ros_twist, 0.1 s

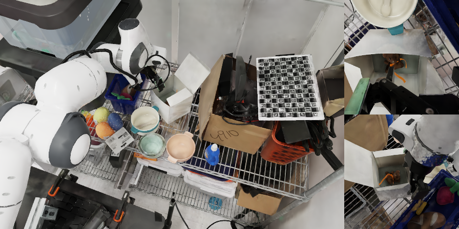R 813 -32 148, 13 -15 -98, 54 84 -6, 88. Camera 158 -366 1038, 51 20 -84, 37 -93 1

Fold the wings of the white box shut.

twist: {linear: {x: -0.041, y: -0.073, z: 0.057}, angular: {x: 0.05, y: 0.00, z: 0.01}}
gripper: {position: 0.088}
